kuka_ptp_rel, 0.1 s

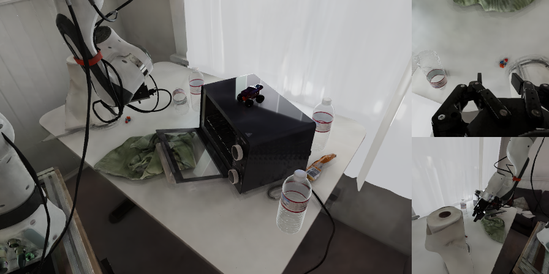R joints 24 18 -6 -139 -92 201 46, 403 308 132, 22 42 -88, -93 37 -5, 57. Camera 155 -573 634, 42 66 -62, 81 -58 -6

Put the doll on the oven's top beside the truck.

PTP_REL {A1 0.23, A2 1.01, A3 0.40, A4 0.54, A5 0.62, A6 -0.12, A7 -0.97}
GRIP(58.3)
